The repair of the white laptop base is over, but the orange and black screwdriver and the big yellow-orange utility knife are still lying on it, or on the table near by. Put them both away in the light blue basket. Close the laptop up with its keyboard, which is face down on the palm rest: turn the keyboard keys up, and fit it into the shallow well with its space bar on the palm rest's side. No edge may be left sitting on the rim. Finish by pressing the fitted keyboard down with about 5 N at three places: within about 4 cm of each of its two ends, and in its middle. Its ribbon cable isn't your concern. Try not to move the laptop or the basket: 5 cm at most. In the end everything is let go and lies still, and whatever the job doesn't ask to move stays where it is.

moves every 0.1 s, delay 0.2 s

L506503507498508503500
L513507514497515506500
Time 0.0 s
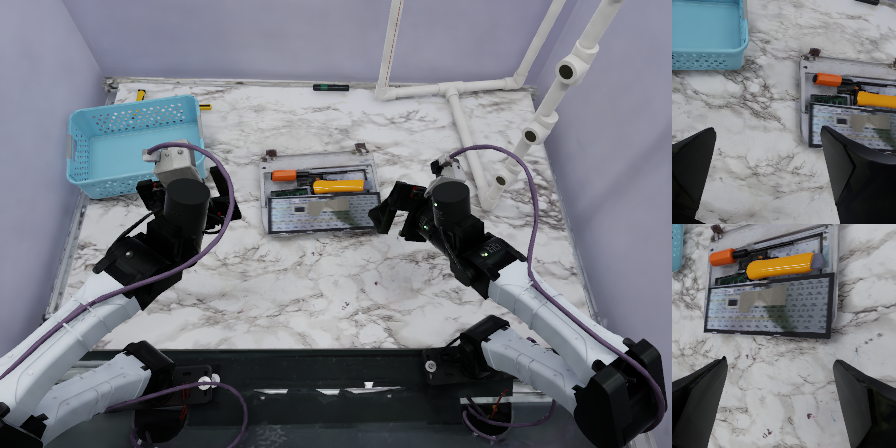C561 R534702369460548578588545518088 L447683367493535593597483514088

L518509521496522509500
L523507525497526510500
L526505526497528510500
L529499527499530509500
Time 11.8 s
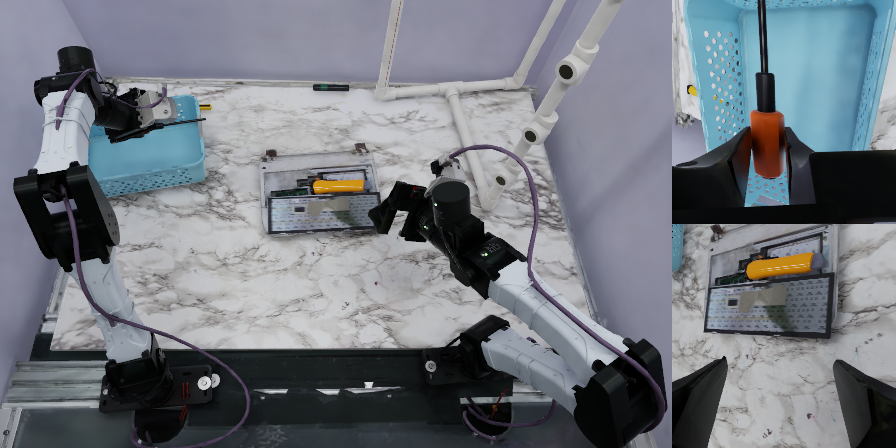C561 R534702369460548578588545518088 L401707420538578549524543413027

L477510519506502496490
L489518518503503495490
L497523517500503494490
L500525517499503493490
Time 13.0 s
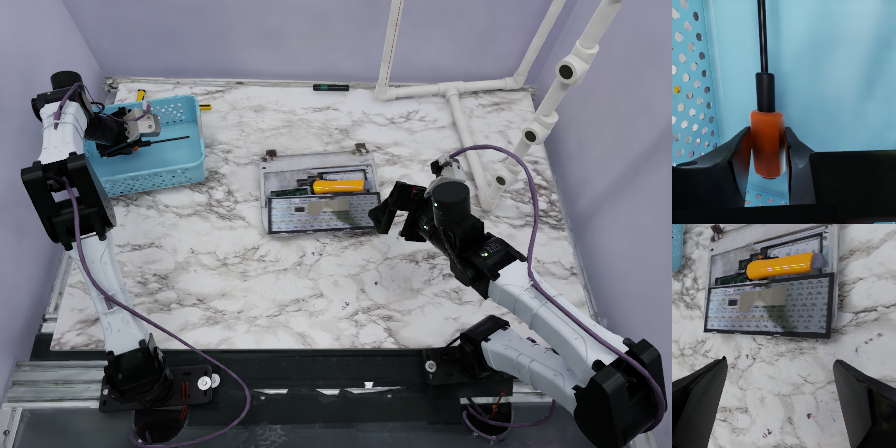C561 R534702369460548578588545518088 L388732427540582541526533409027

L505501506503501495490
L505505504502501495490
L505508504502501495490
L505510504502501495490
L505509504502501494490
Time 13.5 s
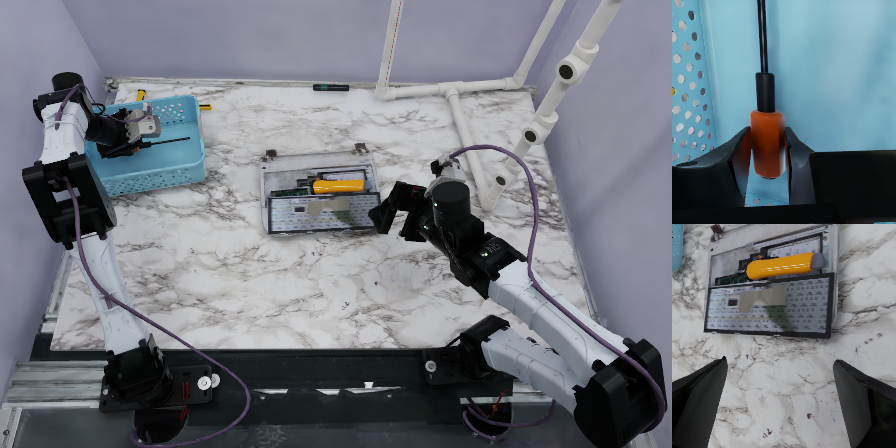C561 R534702369460548578588545518088 L388732427540582541526533409027

L505507504502501494490
L505504504502501495490
L505503504502501495490
L505502504502501495517
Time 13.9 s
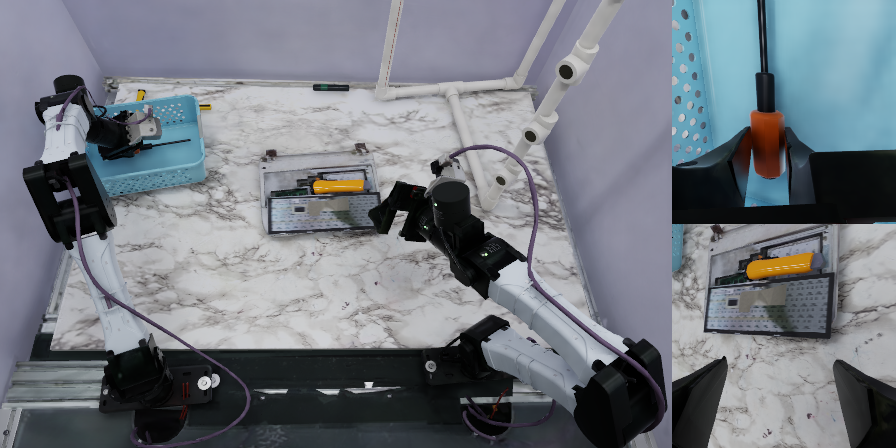C561 R534702369460548578588545518088 L388734427540582541525533409027

L505502504502501494517
L505502504502500495515
L504501503501500496500
L502499502
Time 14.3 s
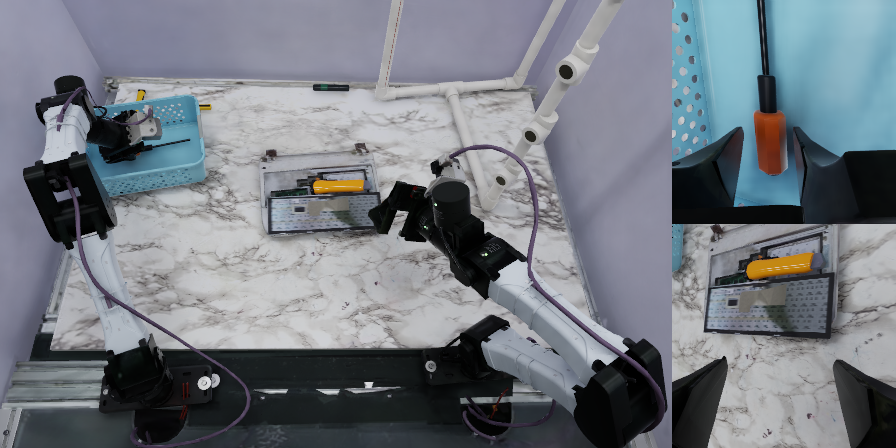C561 R534702369460548578588545518088 L389735428542581541526533409043

hold
hold
hold
hold
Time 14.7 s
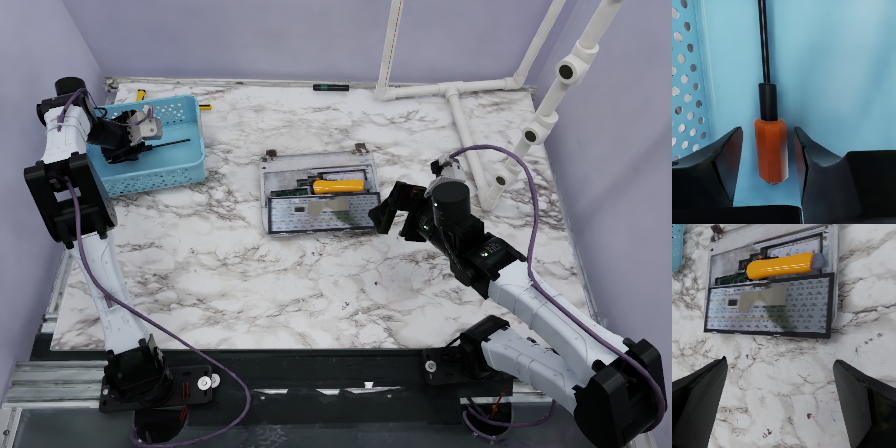C561 R534702369460548578588545518088 L389735428544580542526533409043

hold
hold
hold
hold
hold
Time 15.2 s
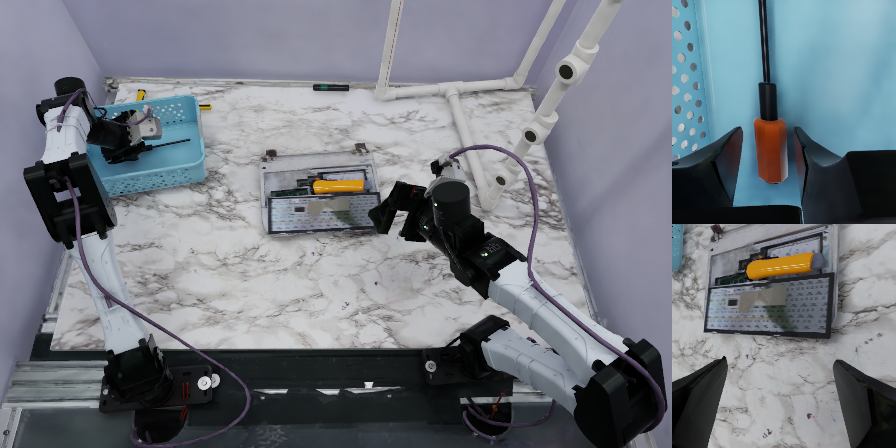C561 R534702369460548578588545518088 L389735428544579542526533409043

hold
hold
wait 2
L515482495499501500500
L530464491499501499500
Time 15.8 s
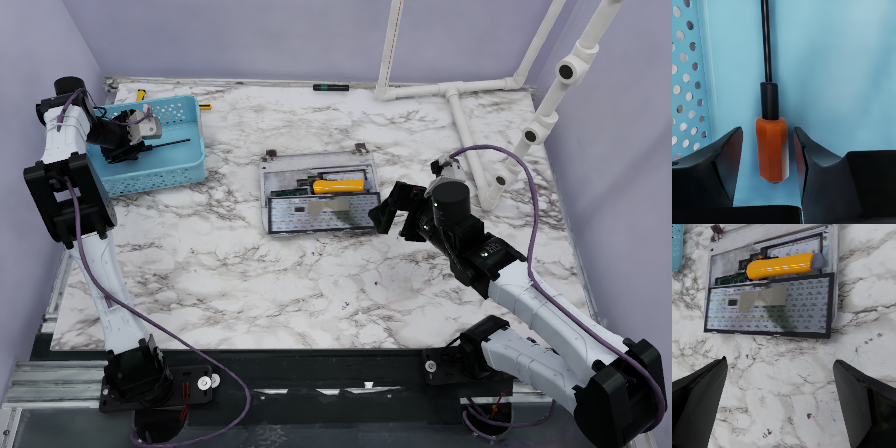C561 R534702369460548578588545518088 L389735428544579542526533409043

L544446488499502499500
L554429485499503499500
L545437488501503500500
L544440485500502500500
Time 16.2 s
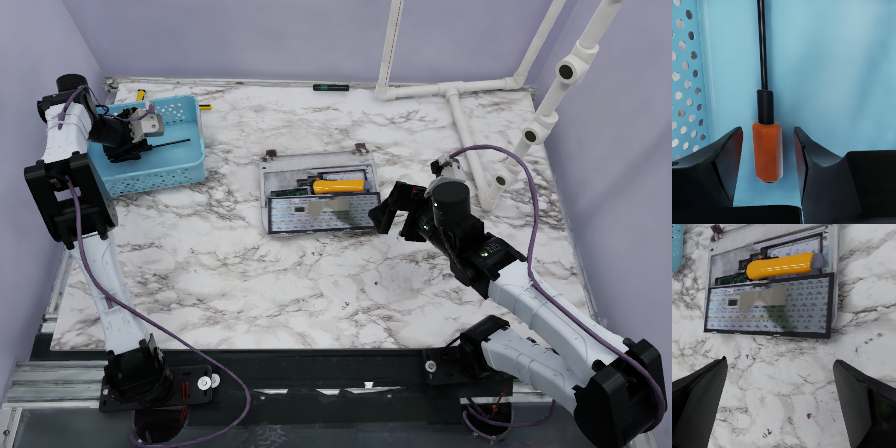C561 R534702369460548578588545518088 L396728427546579541527531409043

L541444483498501500500
L549446480496501499500
L555441480497502500500
L559446480499503500500
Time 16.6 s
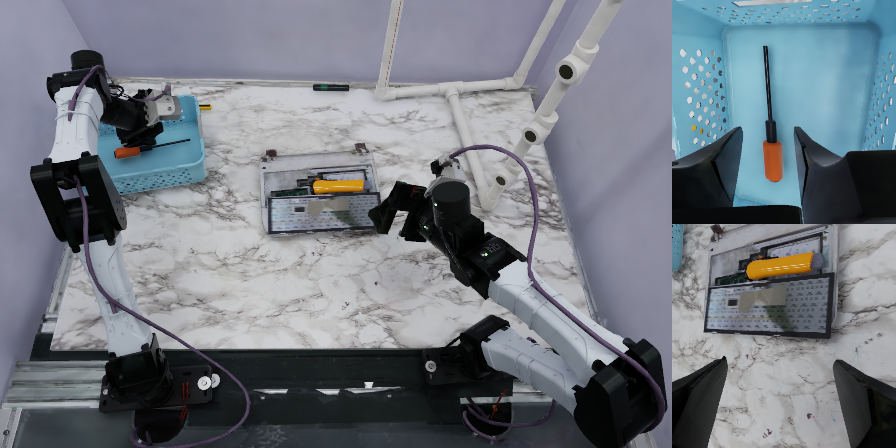C561 R534702369460548578588545518088 L408714424548579538526528408043

L557454481499503500500
L549464481499502500500
L545477482498501499500
L545484484498501499500
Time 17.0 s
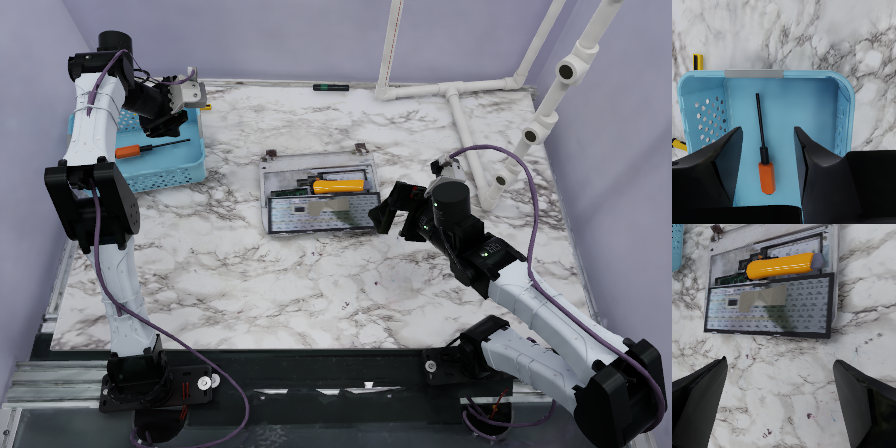C561 R534702369460548578588545518088 L426702420552579534522526406043

L547488484498502499500
L536489488
L536491490500502500500
L537493490
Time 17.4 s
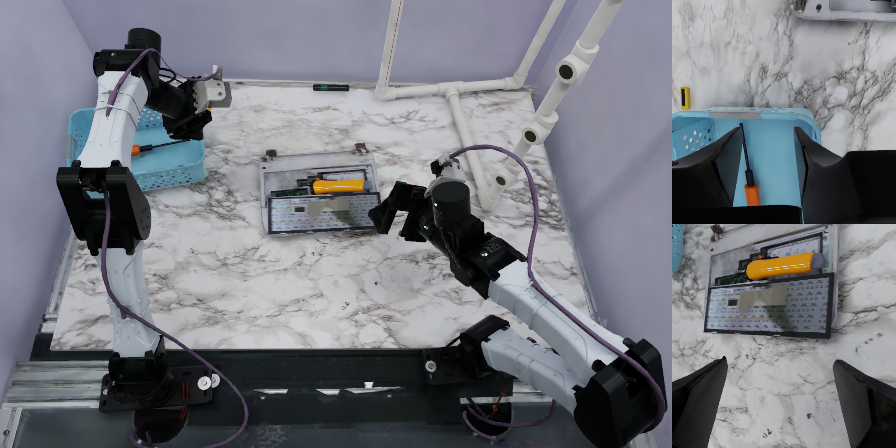C561 R534702369460548578588545518088 L440701417555579528519521404043

L542494490501501500500
L537493491
L539492493503502500500
L537495493503502499500
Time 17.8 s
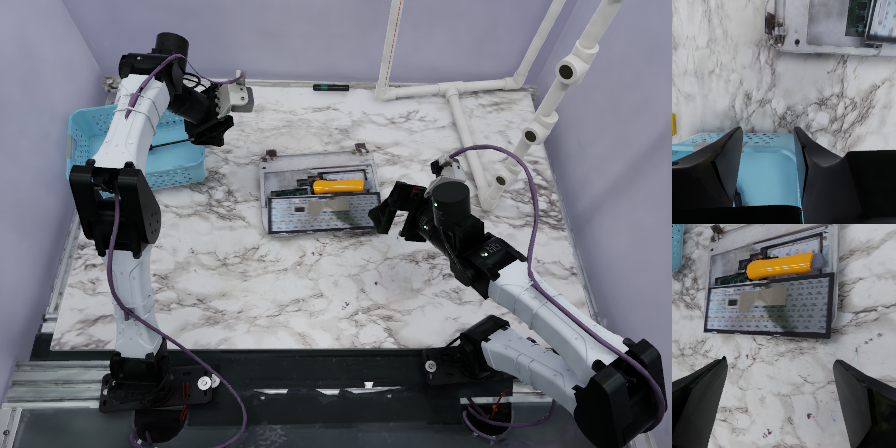C561 R534702369460548578588545518088 L451703414556579524518517403043

L541498492502502499500
L535496493502502499500
L538496494503502499507
L538499494502501499507
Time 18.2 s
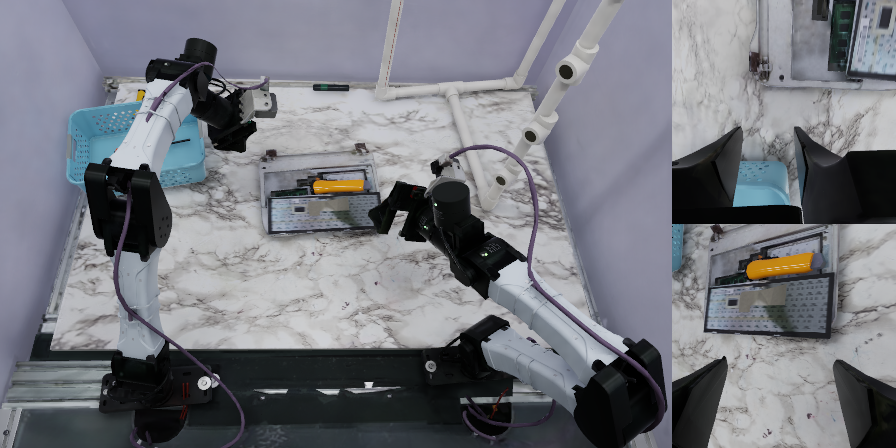C561 R534702369460548578588545518088 L462705412558579521515514402043

L542504493501502499505
L536504494
L538508494501502499500
L538513495500501499500
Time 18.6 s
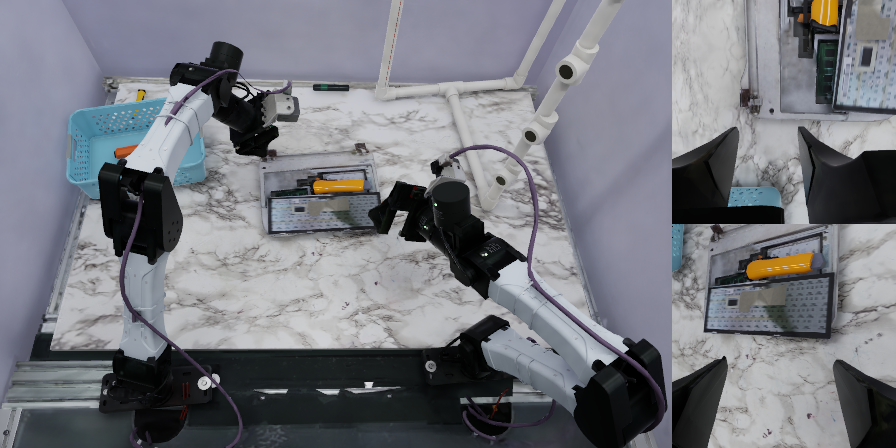C561 R534702369460548578588545518088 L474705410560577519513514402049

L542518495499501499500
L536518495
L538520495498502500505
L538519496499502500505
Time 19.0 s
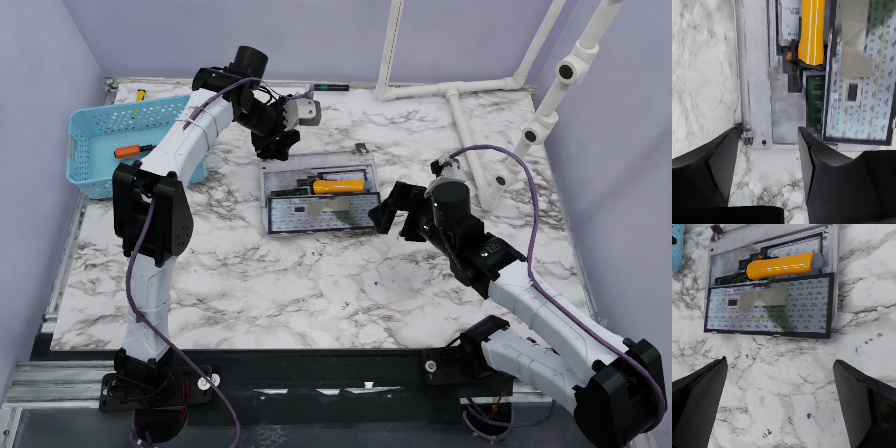C561 R534702369460548578588545518088 L485707408563576517511512401049

L541517497499502500500
L538511499
L536504500503502499500
L530501501504501498500
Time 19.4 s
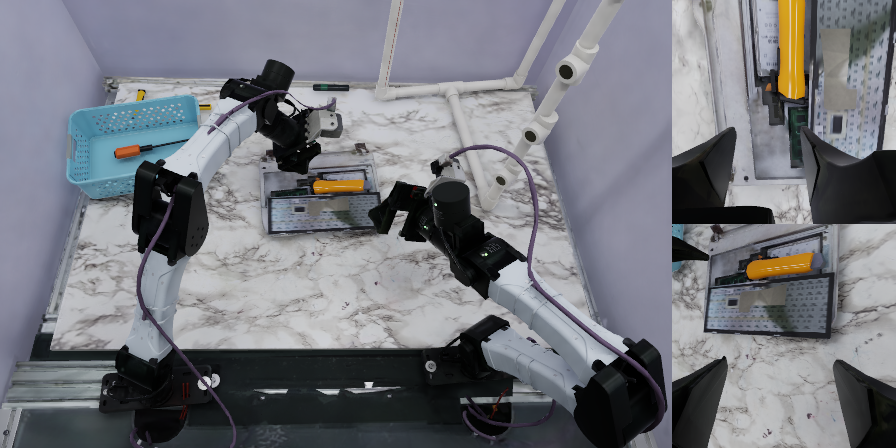C561 R534702369460548578588545518088 L495714406563577510509506401054

L527500503504500498500
L525501504504500498500
L523501503503501499500
L520500503503501499500
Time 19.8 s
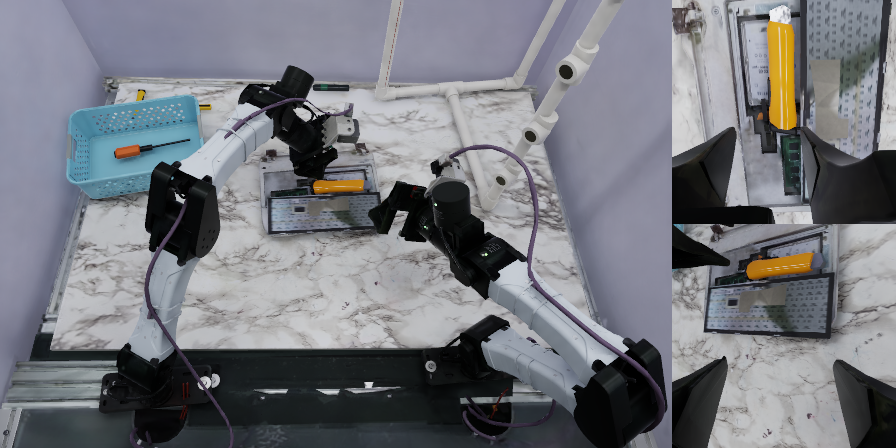C561 R534702369460548578588545518088 L502716405564576509508506400054

L518499502503501499500
L516500500503501500500
L516500499503501500500
L517500500503501500500
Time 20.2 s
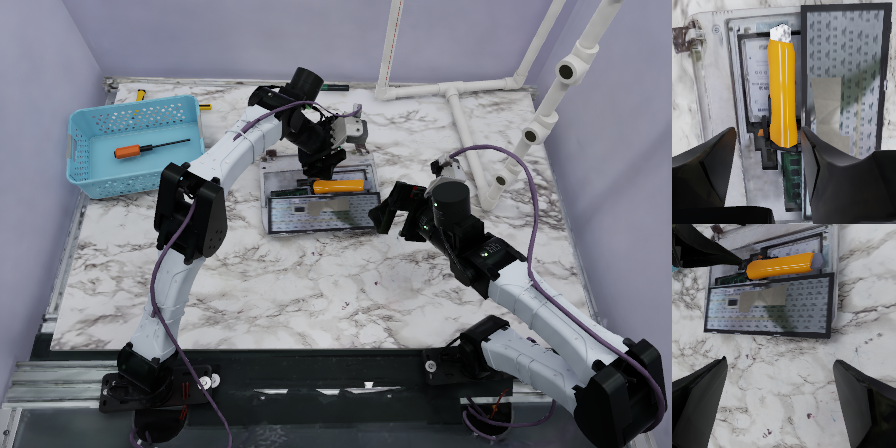C561 R534702369460548578588545518088 L505717405565576509508505400054

L515499501503501500500
L511498502504501500500
L508498502504501500500
L506498501503501500500
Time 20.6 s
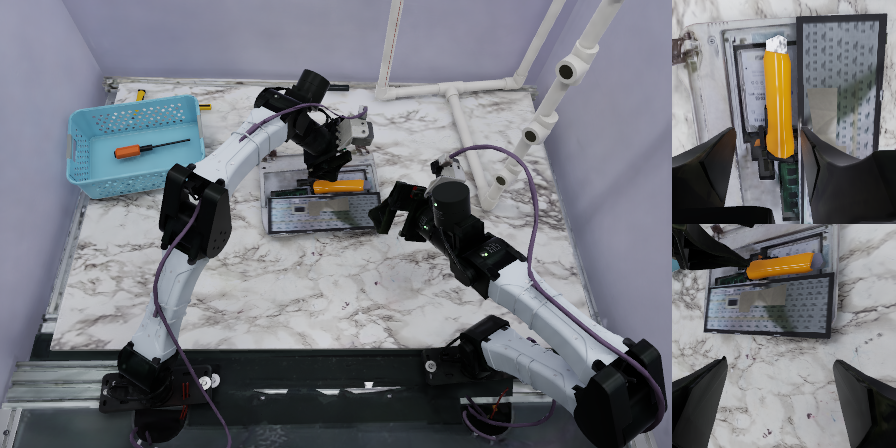C561 R534702369460548578588545518088 L508717405565575508507505400054

L506498501503501500500
L506498501503501500500
L506498501503501500500
L505498501503500500500
L503498501
hold
